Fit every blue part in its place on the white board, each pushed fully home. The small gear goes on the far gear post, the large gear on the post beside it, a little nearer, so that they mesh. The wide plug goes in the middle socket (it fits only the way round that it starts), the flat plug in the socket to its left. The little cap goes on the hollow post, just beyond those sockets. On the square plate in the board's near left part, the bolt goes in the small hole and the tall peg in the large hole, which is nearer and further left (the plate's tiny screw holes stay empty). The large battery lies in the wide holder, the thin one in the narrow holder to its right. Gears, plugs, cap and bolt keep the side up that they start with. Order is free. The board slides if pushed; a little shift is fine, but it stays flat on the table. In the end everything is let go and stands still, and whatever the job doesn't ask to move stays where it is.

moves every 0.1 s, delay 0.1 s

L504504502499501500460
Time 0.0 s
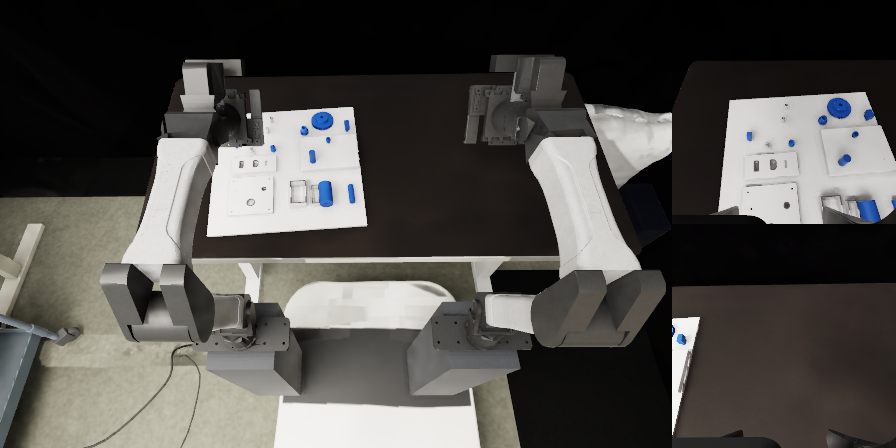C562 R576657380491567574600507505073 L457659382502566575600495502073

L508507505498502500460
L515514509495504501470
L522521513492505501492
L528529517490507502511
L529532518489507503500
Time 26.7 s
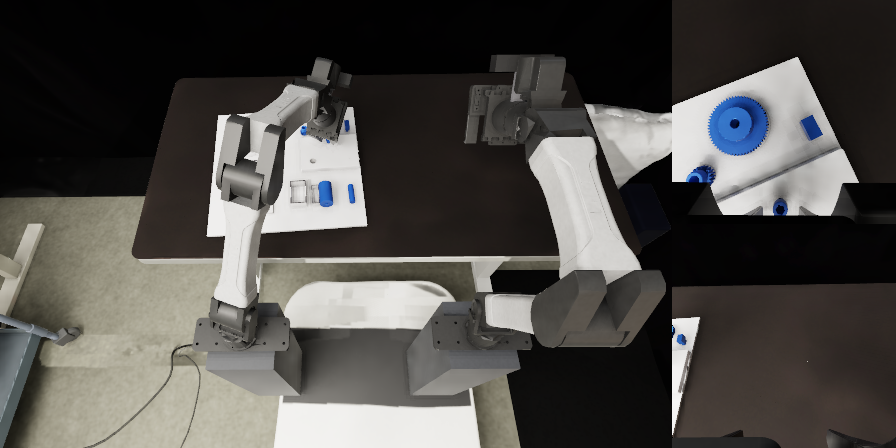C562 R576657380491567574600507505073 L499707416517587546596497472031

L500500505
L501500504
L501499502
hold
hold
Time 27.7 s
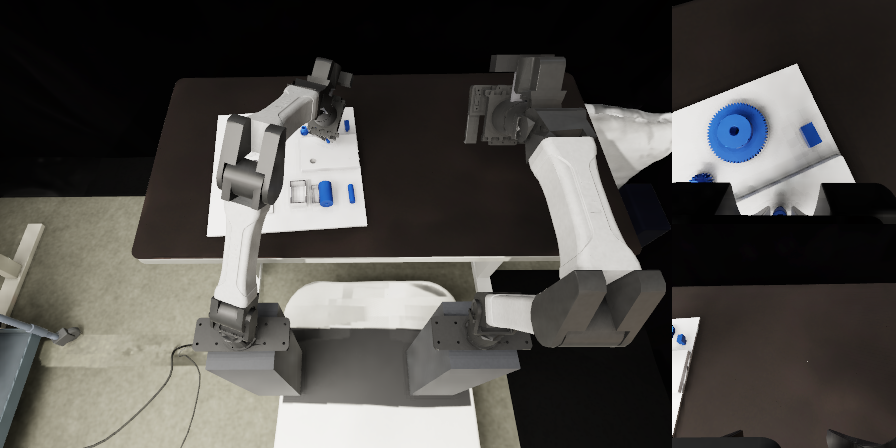C562 R576657380491567574600507505073 L499707418518586548596496471010

L500501499499499500491
L500500499499499500491
L500500499499499500491
hold
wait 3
L499496499
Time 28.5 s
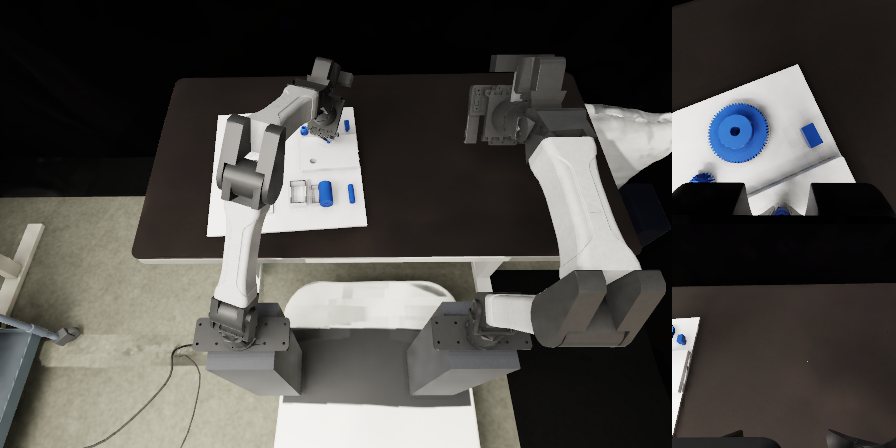C562 R576657380491567574600507505073 L499707418517586548596496472010

L499492499
L499488499
L499484499
L499479498
L498474498
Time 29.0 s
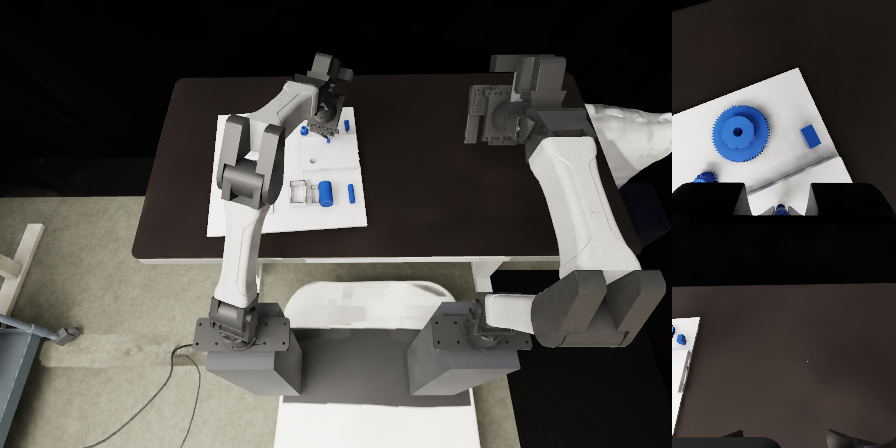C562 R576657380491567574600507505073 L499704418517587547596496473010

L495473495
L491472491500499500491
L484475484499498500491
L478471480500496500491
L470470474501495500491
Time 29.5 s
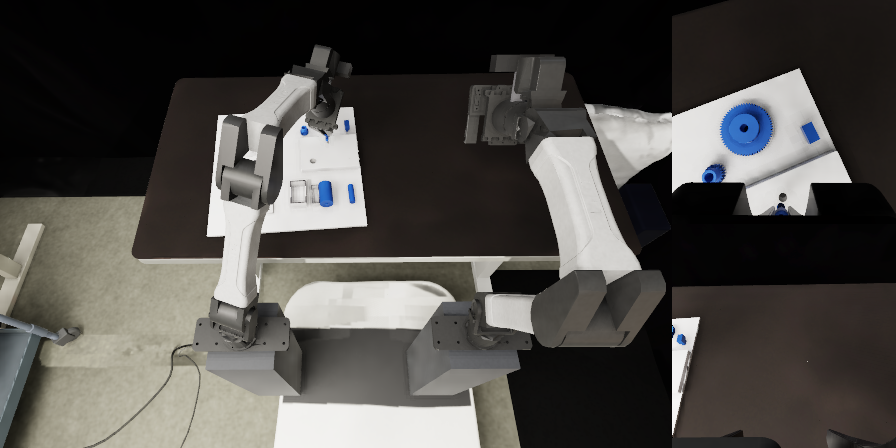C562 R576657380491567574600507505073 L496698415516588545597496475010

L465474469501493500491
L462482467500493501491
L462489468500492501491
L468491474501493501491
L468491475502493500491
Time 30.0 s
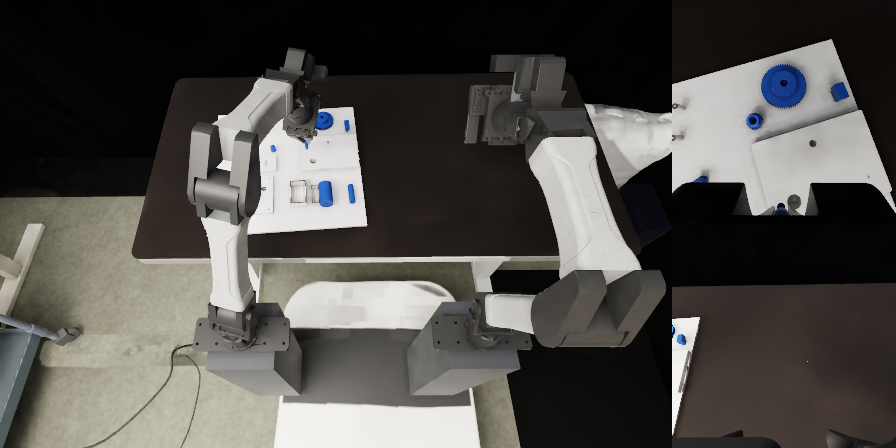C562 R576657380491567574600507505073 L483695403511590542599495485010

L467489476503493500491
L469489477503494501491
L468488476503494501491
L467490475503494501491
L472492477502495501491
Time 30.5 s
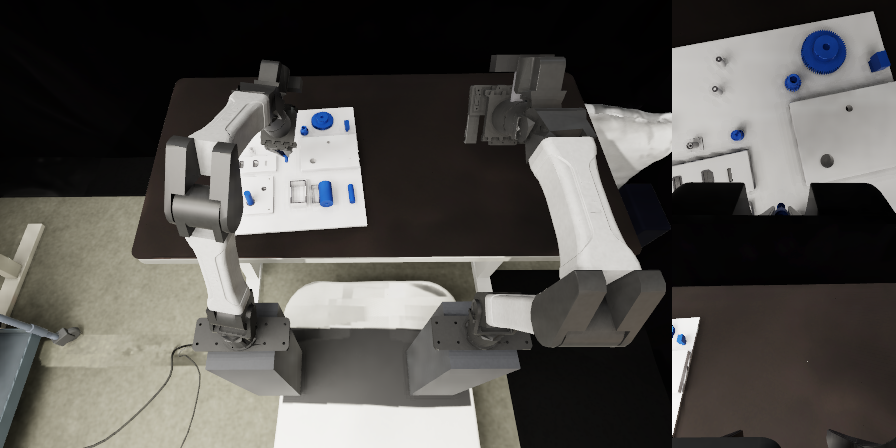C562 R576657380491567574600507505073 L472694395507591542600495493010

L472494478502495501491
L474495479502496501491
L481497481502497502491
L483502484502498502491
L486506488502499502491
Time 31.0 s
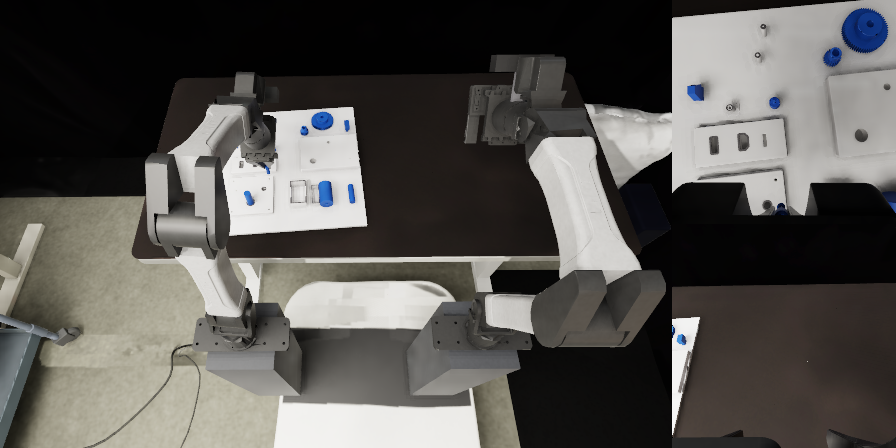C562 R576657380491567574600507505073 L462695388504591541600495502010

L487507489
L490507492503500502491
L492505496504501501491
L495504498505501501491
L495503499505501501491
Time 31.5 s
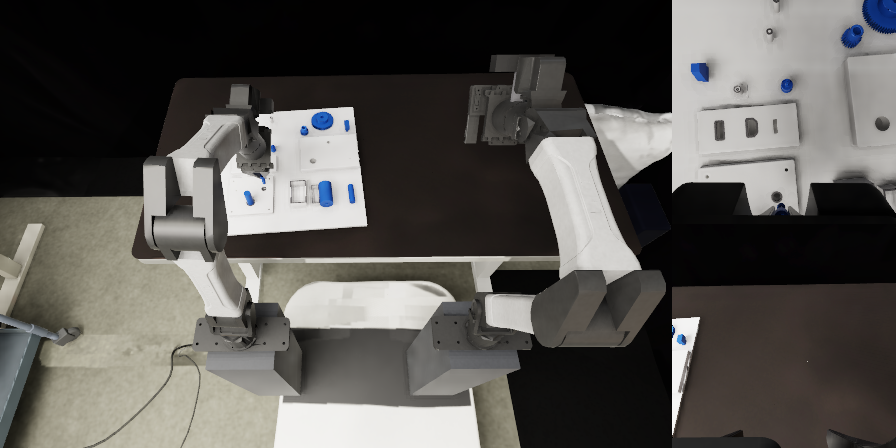C562 R576657380491567574600507505073 L460701385503592539600496504010

L496502499505501501491
L497501500505502501491
L497502500504502501491
L497503500504502501491
L497502499504502501491
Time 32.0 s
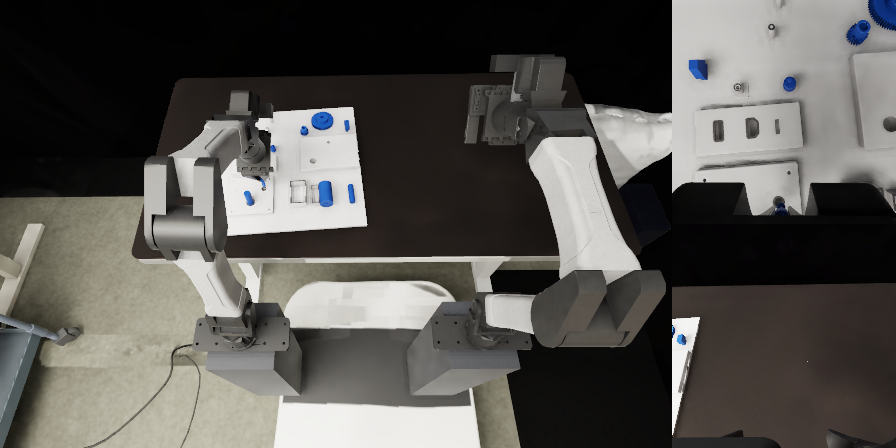C562 R576657380491567574600507505073 L460703385503591540600496504010

L497501498503502501491
L498499497502502501491
L498498498502501501491
L498498498
L498498498
L498498497
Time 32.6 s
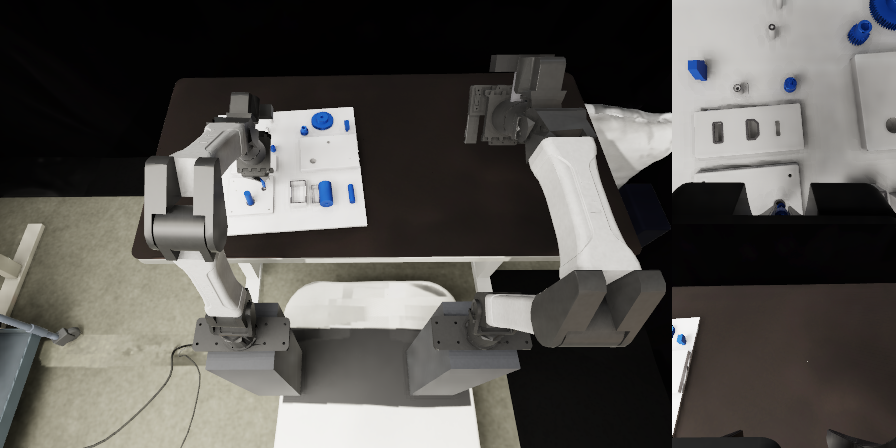C562 R576657380491567574600507505073 L460704385502591541600496503010

L498497498
L498496500
L499497501
hold
hold
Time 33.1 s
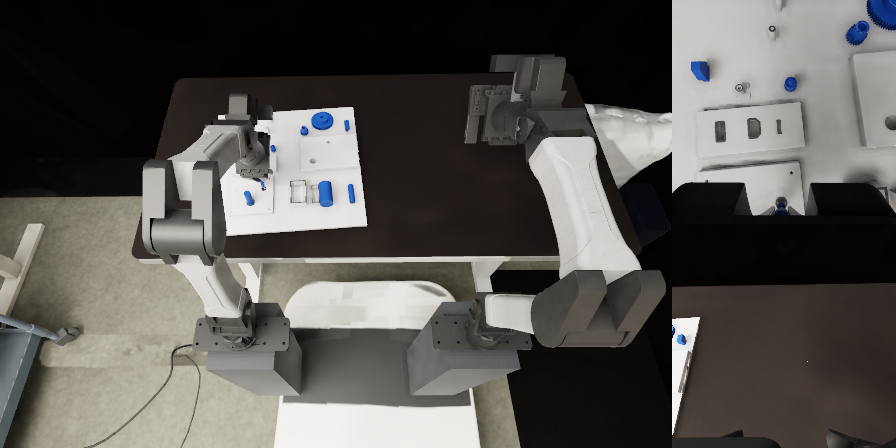C562 R576657380491567574600507505073 L459703385502590543600496502010

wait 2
L501503498
L502506498498501500491
L502508498
L501508498497501500491
L501510498497501500491
L501511498496501500491
L501512497496500500491
